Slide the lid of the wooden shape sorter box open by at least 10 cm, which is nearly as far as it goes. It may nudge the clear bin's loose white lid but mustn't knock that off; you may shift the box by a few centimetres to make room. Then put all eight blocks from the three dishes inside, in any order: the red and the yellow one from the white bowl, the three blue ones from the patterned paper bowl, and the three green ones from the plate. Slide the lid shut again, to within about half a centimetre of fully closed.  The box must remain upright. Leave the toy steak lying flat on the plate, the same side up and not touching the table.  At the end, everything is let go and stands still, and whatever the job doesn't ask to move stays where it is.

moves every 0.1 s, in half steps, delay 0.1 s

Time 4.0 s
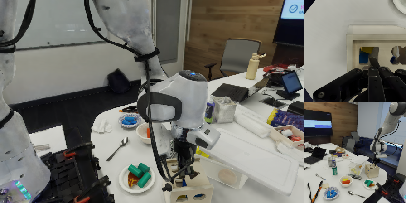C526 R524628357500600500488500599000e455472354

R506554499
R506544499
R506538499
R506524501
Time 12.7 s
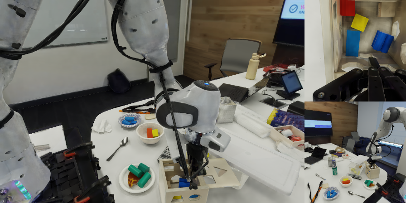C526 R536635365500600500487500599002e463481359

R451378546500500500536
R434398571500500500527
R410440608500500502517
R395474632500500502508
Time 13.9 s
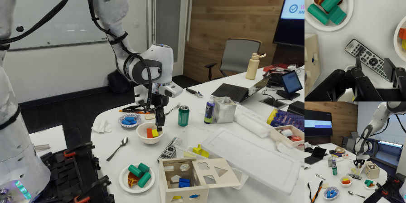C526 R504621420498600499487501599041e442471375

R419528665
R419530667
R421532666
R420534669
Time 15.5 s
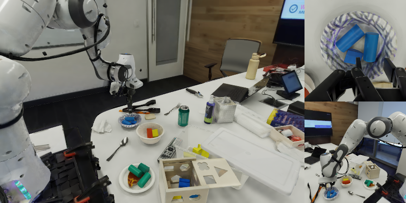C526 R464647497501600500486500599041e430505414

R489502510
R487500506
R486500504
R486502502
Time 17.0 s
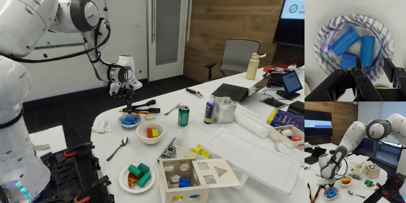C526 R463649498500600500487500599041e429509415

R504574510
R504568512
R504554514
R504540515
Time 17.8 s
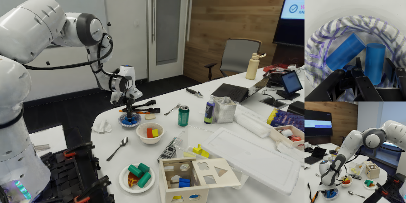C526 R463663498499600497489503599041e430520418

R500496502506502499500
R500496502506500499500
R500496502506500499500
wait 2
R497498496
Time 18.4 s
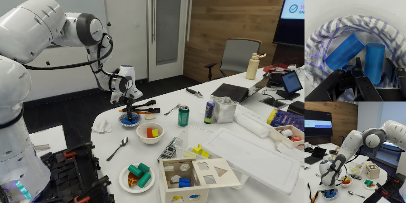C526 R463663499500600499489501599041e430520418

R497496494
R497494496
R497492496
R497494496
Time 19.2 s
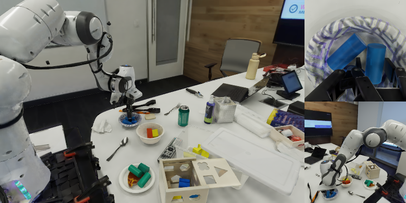C526 R463662498500600500489500599041e430518418

hold
hold
R500502500500500500460
R500502500500500500460
R500502500500500500463
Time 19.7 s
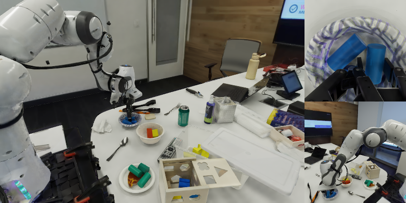C526 R463662498500600500489500599032e430518418

R500502500500500500473
R499488496500500500473
R497476492500500500473
R500442490
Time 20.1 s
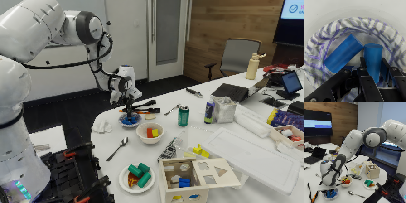C526 R463662498500600500489500599027e430517417

R502412488
R513376468500504500490
R521352444498506500490
R536344405496512501490
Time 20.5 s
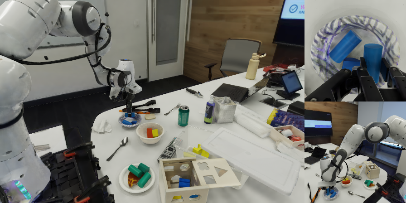C526 R464651498500600502489498599027e430509415

R547344377496518503490
R557364347496524503490
R562384330496528503490
R566412317496530503490
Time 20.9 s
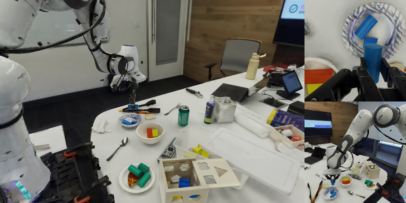C526 R472631483501600501499499600027e430490404

R568432317498530502490
R571452321500530502490
R574466326502532500490
R576474330504532497490
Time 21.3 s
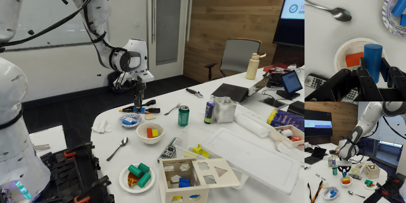C526 R482622459499600498513502599027e431477392

R579478334504532497490
R581480337506530497490
R584478341506530497490
R586478342503530495490
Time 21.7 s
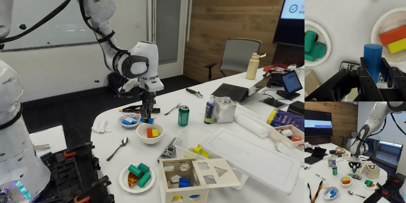C526 R495621429498600498532502595027e435470380

R588478342503530495490
R589478344503530495490
R591480346503530495490
R593480347503528495490
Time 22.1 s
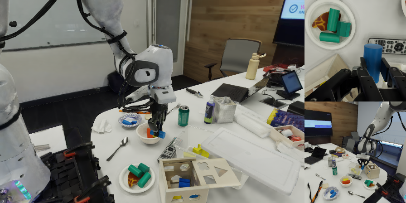C526 R507619402498600498547502588027e439467371

R594482349503526495490
R587482363503520495490
R583484375501514496490
R575484401501508496490
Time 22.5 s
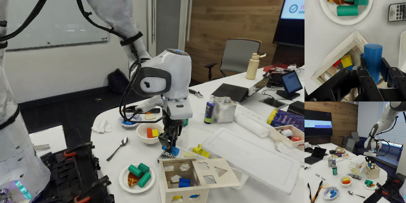C526 R518618378498600499558501581027e443467364

R571484422501506496490
R559488448
R551492464
R540494482
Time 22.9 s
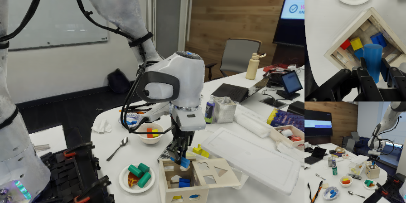C526 R524617365500600500561500579027e445467360

R533496493
R530498497
R530498499
R530498499
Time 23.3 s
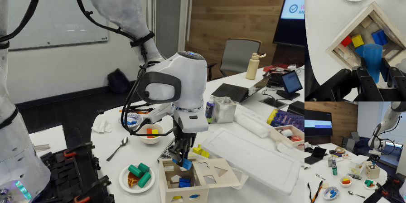C526 R525616363500600500561499579027e445467359

R526500498
R520502497
R510504496
R504504499
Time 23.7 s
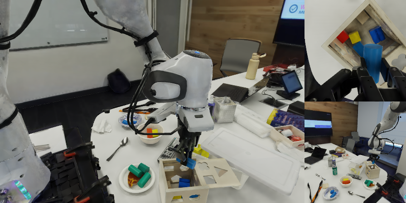C526 R528616363500600500561499579027e446468359

hold
hold
R496498503
R496496503
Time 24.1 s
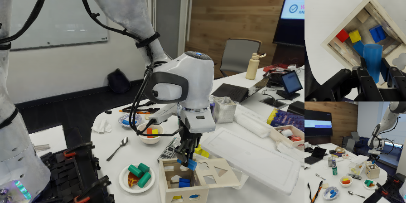C526 R529617363500600500561500579027e448468360

R496496503
R496496503
R496496503
R498496500
R498496500
R498496500
R497508505502500500490
R496520511506500497490
R495546517509502494490
R495572517511502490490
R499594506507502491490
R500608498501500494490
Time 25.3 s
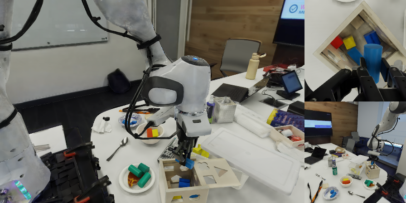C526 R527621367502600506562494579027e450470359

R505608491
R509606493
R515598494
R517596493
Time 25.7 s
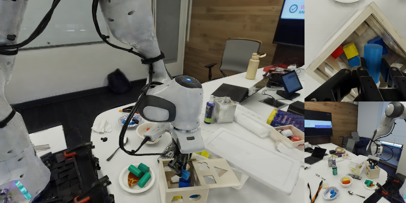C526 R525634367502600506561494579027e458477360

R517584493
R515574494
R513560494
R511550494
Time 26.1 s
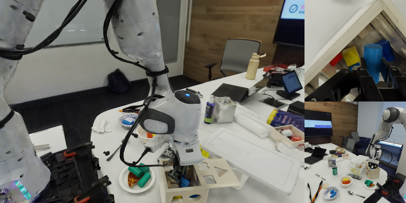C526 R526644367502600506561494579027e465484361

R511536494
R511526494
R511520494499502494514
R511516494499502494507
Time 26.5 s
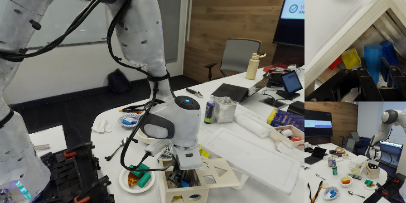C526 R526648367502600506561494579027e468487360

R507516495497502496507
R503512495
R502508498
hold
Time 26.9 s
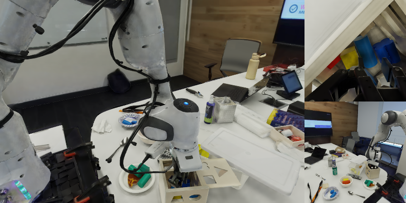C526 R527650366504600506562493578034e469488360

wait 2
R498496500
R498496500
R498496500
R498496498
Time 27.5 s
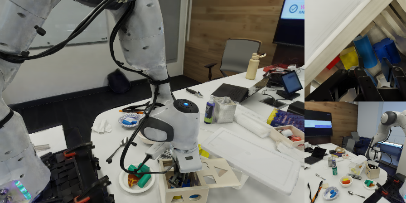C526 R527650366504600506562493578034e469489361

R498496498
R498496498
R498496498
hold
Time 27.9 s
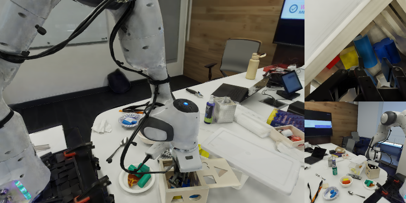C526 R527650366505600505562493579034e469489361

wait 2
R498498500
R492484499
R488472498
R485436496
R485406496
R482372501
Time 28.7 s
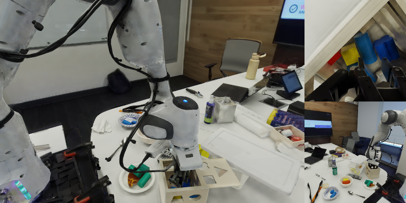C526 R528646365506600504562493578034e466486361

R480350503503498504500
R470354517503492506508
R462366528503486506508
R445404559501472504506
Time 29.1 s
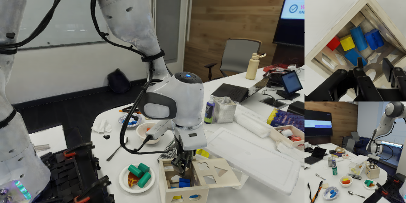C526 R528627367506600505560492579039e454474362

R435436585499460504500
R425476611494442503500
R423500626494430503500
R424516632494418501500
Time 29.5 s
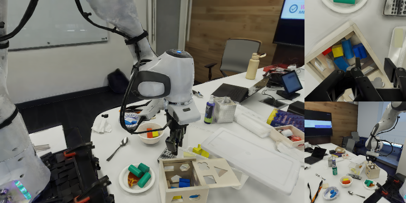C526 R521617381505600507542492590042e444466361

R432520630494412501500
R439522627494410499500
R445524626493410497500
R447528628493408497500
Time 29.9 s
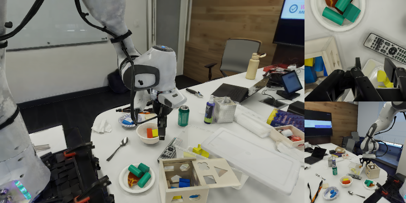C526 R508618403501600506502494600042e441466367

R454532633493408497500
R457534636495408497500
R460536640496408499500
R460538640494408499500
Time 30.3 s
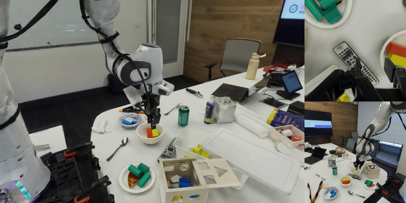C526 R497621423501600505457496590042e439469373

R460538640494408499500
R458538642492408499500
R458538642492408499500
R455542651492412499500
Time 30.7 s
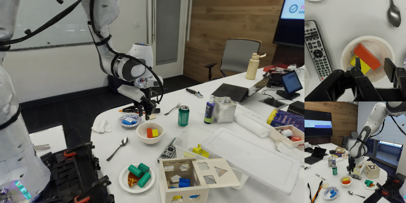C526 R488624444500600503422498562042e440473381

R454546657494416499500
R455562661494434499500
R455576661494450501500
R464592645496470501500
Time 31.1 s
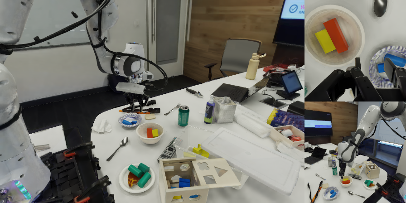C526 R477627467500600502404500528042e440481391

R472602630496482501500
R487602599496490499500
R498598577496496499500
R508580553
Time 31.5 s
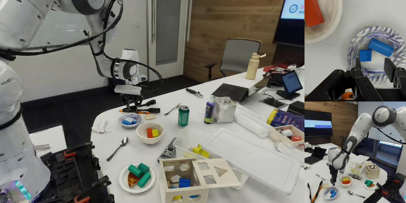C526 R469639485499600502402498518042e440494403

R516564536
R522542521
R522526513
R521516507
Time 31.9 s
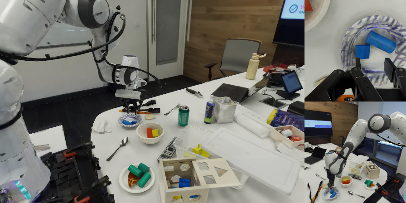C526 R468646490498600502402498518042e441502407

R519512503
R516512499
R514514500
R512512500
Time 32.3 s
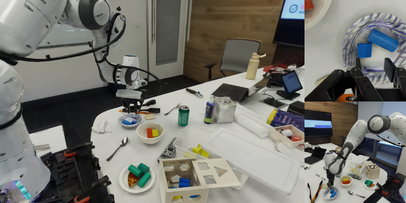C526 R469647490499600501402499518042e441503408

R508510501
R504506501
hold
hold
